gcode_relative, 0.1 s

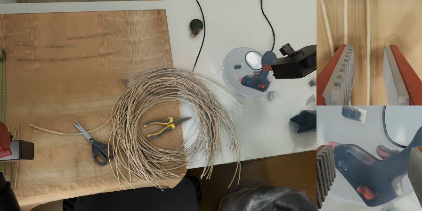R 562 -442 127, 35 13 -93, 37 -93 1, 43. L 391 353 20, 5 0 -100, -5 -100 0, 17. Camera 292 71 792, 25 -18 -95, -14 -98 15

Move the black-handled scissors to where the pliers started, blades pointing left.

T1 G91 G1 X0.0 Y0.0 Z0.0 A0.0 B0.0 C0.0 S42.8
T2 G91 G1 X-0.2 Y0.1 Z7.8 A0.0 B0.0 C0.0 S17.8
